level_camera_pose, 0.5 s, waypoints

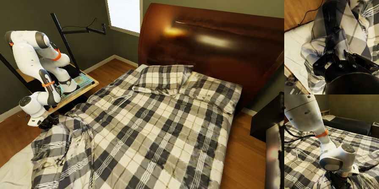R -736 901 493, 0 100 3, 80 -2 60, 32. Camera 1053, 0 72 70, 100 0 0
R316725373500600503580498560032

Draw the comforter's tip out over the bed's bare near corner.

R304724353499600500575501567000
